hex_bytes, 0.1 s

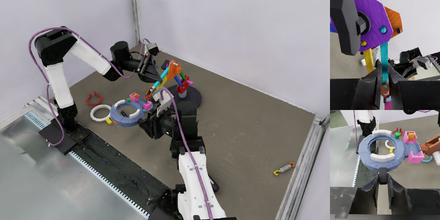R -75 572 478, -78 16 60, 62 15 77, 16. L -25 547 684, 92 -6 -40, -19 -93 -31, 11. Camera 776, 0 73 68, 100 1 0

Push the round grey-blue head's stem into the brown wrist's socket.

800800800800800800FFF800800800800800800FFF
